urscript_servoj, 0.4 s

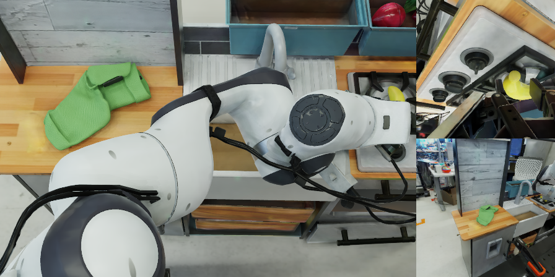R joints 0 101 -56 -60 93 165 -15, 645 -515 71, 36 -53 -77, 82 58 -1, 34. Camera 230 -196 922, 41 0 -91, 0 -100 0
servoj([-0.0049, 1.7629, -0.9705, -1.0388, 1.6218, 2.8711, -0.2641])
rq_move(153)

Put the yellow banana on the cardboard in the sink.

servoj([-0.1506, 1.7628, -0.8472, -0.8850, 1.3166, 2.9454, -0.0988])
